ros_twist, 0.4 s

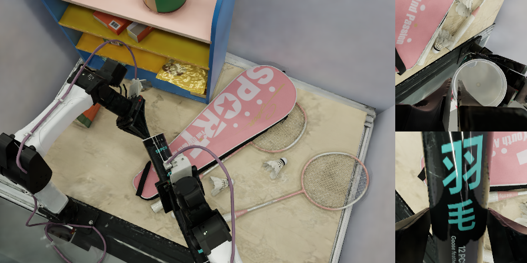R 201 -8 172, 36 63 -69, 76 -63 -17, 66. L 311 132 197, -1 -77 -63, 23 -62 75, 6. Camera 135 -106 1047, 27 11 -95, 39 -92 0

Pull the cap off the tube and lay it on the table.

right_twist: {linear: {x: 0.001, y: 0.002, z: 0.001}, angular: {x: 0.01, y: 0.00, z: -0.01}}
right_gripper: {position: 0.026}
left_twist: {linear: {x: 0.018, y: 0.020, z: 0.009}, angular: {x: 0.03, y: -0.01, z: -0.04}}
left_gripper: {position: 0.000}
